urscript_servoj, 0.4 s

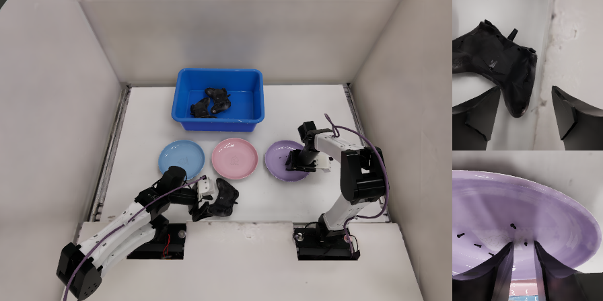R joints 10 98 57 -47 -4 103, 282 -207 19, 0 7 -100, -100 7 1, 23. L joints -35 34 16 -24 43 19, 90 110 83, 6 -87 -48, -97 -17 19, 66. Camera -175 39 967, 49 2 -87, 3 -100 -1
servoj([0.1708, 1.7172, 0.9868, -0.8183, -0.0690, 1.8008]) # right
rq_move(192) # right
servoj([-0.6188, 0.6021, 0.2849, -0.4156, 0.7450, 0.3387]) # left
rq_move(78) # left

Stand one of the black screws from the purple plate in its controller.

servoj([0.1726, 1.7176, 0.9819, -0.8197, -0.0579, 1.8025]) # right
rq_move(193) # right
servoj([-0.6137, 0.6469, 0.2899, -0.4014, 0.7721, 0.3437]) # left
rq_move(81) # left
